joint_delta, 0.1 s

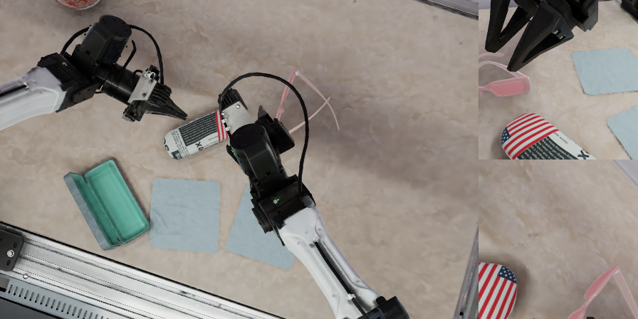R joints 48 109 73 -6 17 -13, 381 -54 121, 69 32 -65, 65 -67 36, 29. L joints -24 116 69 -1 65 45, 342 78 119, -12 -94 -32, -99 12 0, 0. Camera 165 -94 1125, 13 4 -99, 31 -95 0

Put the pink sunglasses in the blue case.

R488600705197562789501 L501502511484500509501
